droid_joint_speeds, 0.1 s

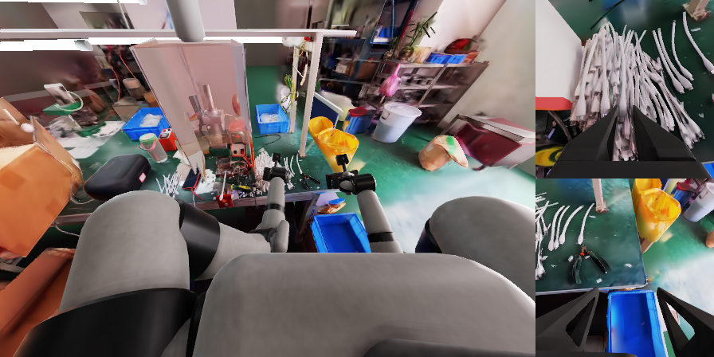R joints 9 18 3 -123 2 61 -3, 569 -278 112, 74 -11 -66, 3 -98 20, 89. L joints 3 -28 -6 -82 -34 46 3, 648 35 57, 72 6 -70, -7 -99 -16, 23. Torso joints 651. Base. Camera 65 59 630, 70 0 -72, 0 -100 0

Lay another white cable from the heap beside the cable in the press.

[0.00, 0.00, 0.00, 0.00, 0.00, 0.00, 0.00, 0.01, 0.00, 0.01, 0.00, 0.05, -0.01, -0.06, 0.02, 0.80, 0.000, 0.000, 0.000, 0.00]
